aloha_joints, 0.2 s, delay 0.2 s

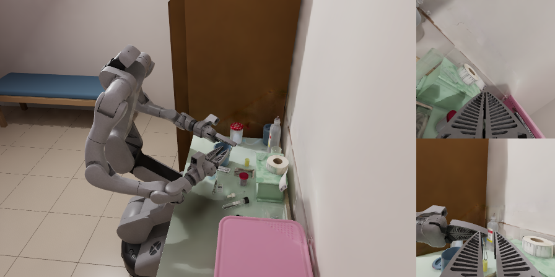R joints -96 -23 8 -106 28 14 57, 442 -93 225, 57 82 10, 82 -57 5, 26. L joints 99 23 19 -127 -61 6 0, 487 -13 209, 85 -53 -4, -31 -55 78, 1. Camera 490 -1305 1122, -8 82 -56, 99 10 0
[1.724, 0.398, 0.325, -2.215, -1.058, 0.097, 0.008, 0.01, -1.671, -0.396, 0.138, -1.848, 0.481, 0.244, 0.993, 0.22]

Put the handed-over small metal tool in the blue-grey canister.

[1.781, 0.352, 0.441, -2.238, -0.654, -0.060, 0.172, 0.00, -1.679, -0.399, 0.142, -1.853, 0.485, 0.234, 0.992, 0.22]
